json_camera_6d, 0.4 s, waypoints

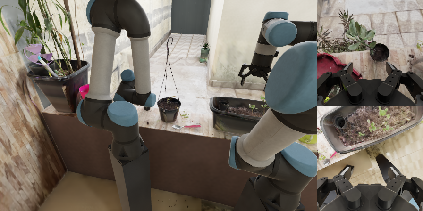R 433 -84 784, 0 85 53, 80 32 -51, 85. L -127 -34 1183, 14 45 88, 96 17 -24, 78. Camera 712, 0 -84 -55
{"right": {"position": [0.433, -0.084, 0.784], "rotation": [0.601, -0.424, 0.677, 0.799, 0.317, -0.511], "gripper": 0.085}, "left": {"position": [-0.127, -0.034, 1.183], "rotation": [0.258, -0.875, 0.409, 0.956, 0.169, -0.240], "gripper": 0.078}}

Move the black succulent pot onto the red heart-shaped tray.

{"right": {"position": [0.433, -0.085, 0.784], "rotation": [0.601, -0.425, 0.677, 0.799, 0.317, -0.511], "gripper": 0.085}, "left": {"position": [-0.086, -0.035, 1.210], "rotation": [-0.077, -0.857, 0.509, 0.996, -0.048, 0.070], "gripper": 0.078}}
